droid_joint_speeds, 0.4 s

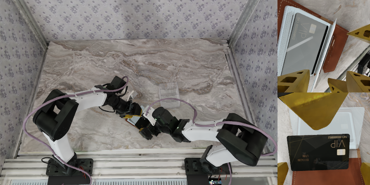R joints 53 81 23 11 2 1, 200 -48 36, 43 53 -73, 79 -62 2, 92. L joints -37 103 56 -24 41 -31, 228 11 59, -17 -68 -72, -14 -70 70, 42. Camera -166 -7 970, 50 0 -87, 0 -100 -1

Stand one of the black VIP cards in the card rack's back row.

[0.00, 0.00, 0.00, 0.00, 0.01, -0.01, 0.00, 0.00, 0.00, 0.00, 0.00, 0.00, 0.00, 0.55]
